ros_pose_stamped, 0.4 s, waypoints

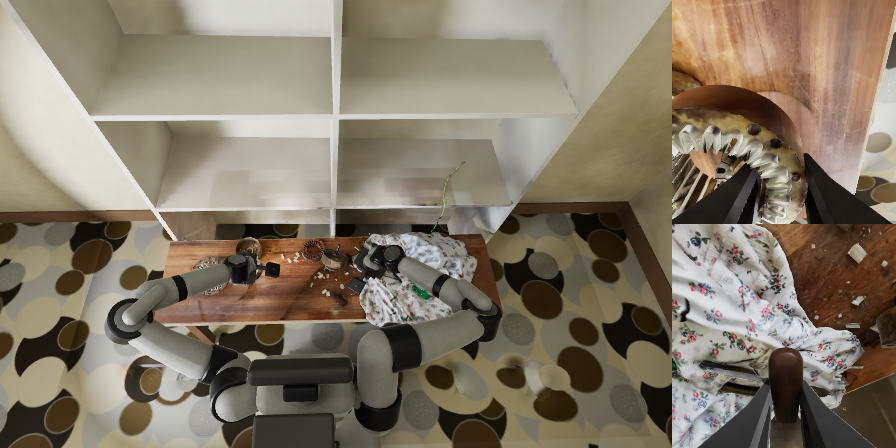R 402 -198 144, 12 -6 -99, 58 82 2, 17. L 389 216 151, 9 11 -99, -99 7 -8, 26. Camera -121 -45 1342, 51 -3 -86, -4 -100 1
right_pose: {position: {x: 0.4016, y: -0.1983, z: 0.1435}, orientation: {x: 0.303, y: 0.951, z: -0.011, w: 0.064}}
right_gripper: {position: 0.0173}
left_pose: {position: {x: 0.3893, y: 0.2156, z: 0.1512}, orientation: {x: -0.681, y: 0.729, z: 0.008, w: 0.069}}
left_gripper: {position: 0.0258}

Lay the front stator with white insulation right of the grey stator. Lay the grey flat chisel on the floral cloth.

right_pose: {position: {x: 0.4126, y: -0.2241, z: 0.1473}, orientation: {x: 0.276, y: 0.958, z: -0.008, w: 0.074}}
right_gripper: {position: 0.0000}
left_pose: {position: {x: 0.3898, y: 0.2134, z: 0.1367}, orientation: {x: -0.694, y: 0.717, z: 0.011, w: 0.063}}
left_gripper: {position: 0.0000}
